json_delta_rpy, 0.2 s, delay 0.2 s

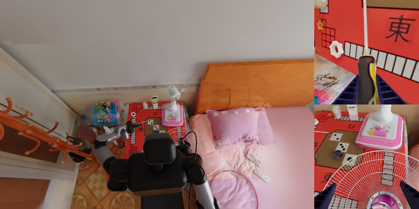R 249 -209 228, 81 14 -57, 16 -99 -3, 103. L 500 223 104, 53 -16 -83, -84 -13 -52, 29. Camera -95 -12 1511, 51 -3 -86, -9 -100 -2

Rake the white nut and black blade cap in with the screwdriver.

{"left": {"position": {"x": 20.1, "y": 28.9, "z": 17.3}, "rotation": {"roll": 6.7, "pitch": -0.6, "yaw": 7.1}, "grip": 0.00}}
